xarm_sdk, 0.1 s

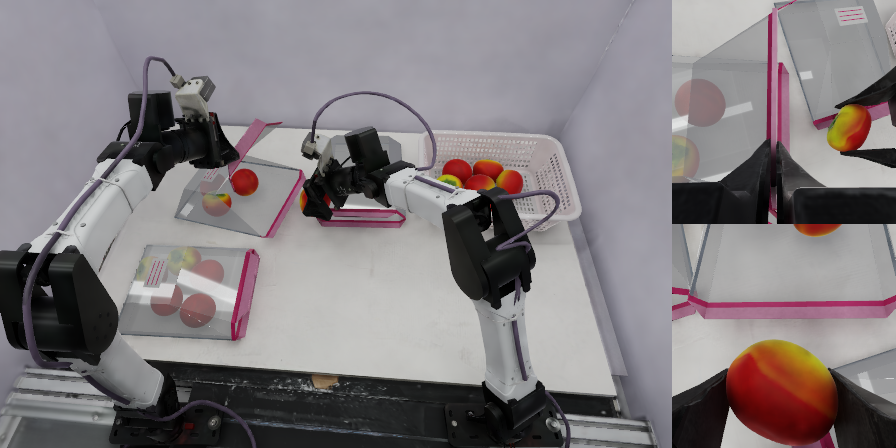R 445 49 113, 26 83 -49, 94 -33 -6, 68. L 465 202 242, 74 -45 -50, -34 -89 31, 3. Camera -129 -27 838, 57 3 -82, 1 -100 -3
right.set_servo_cartesian([445.0, 49.0, 113.3, -172.9, -60.3, 64.3])
right.set_gripper_position(635)
left.set_servo_cartesian([465.4, 202.1, 241.7, 148.2, -54.1, 5.9])
left.set_gripper_position(31)

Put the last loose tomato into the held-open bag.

right.set_servo_cartesian([480.3, 82.1, 106.1, -178.8, -65.3, 67.0])
right.set_gripper_position(323)
left.set_servo_cartesian([465.2, 202.0, 241.5, 148.2, -54.1, 5.9])
left.set_gripper_position(0)
